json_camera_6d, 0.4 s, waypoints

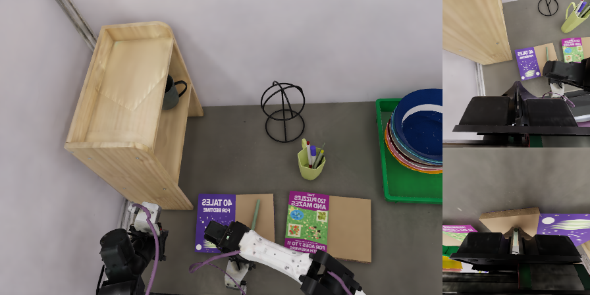R 90 301 1108, 21 40 89, -95 -12 28, 10. L -150 223 918, 30 -45 84, 95 14 -26, 0. Camera 1154, -17 -46 -87
{"right": {"position": [0.090, 0.301, 1.108], "rotation": [-0.220, 0.908, -0.358, -0.952, -0.120, 0.281], "gripper": 0.010}, "left": {"position": [-0.150, 0.223, 0.918], "rotation": [0.000, -0.884, -0.468, 0.954, 0.140, -0.264], "gripper": 0.000}}

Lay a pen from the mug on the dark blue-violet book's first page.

{"right": {"position": [0.089, 0.302, 1.108], "rotation": [-0.221, 0.906, -0.362, -0.954, -0.124, 0.272], "gripper": 0.025}, "left": {"position": [-0.150, 0.223, 0.918], "rotation": [0.000, -0.883, -0.470, 0.954, 0.141, -0.264], "gripper": 0.000}}
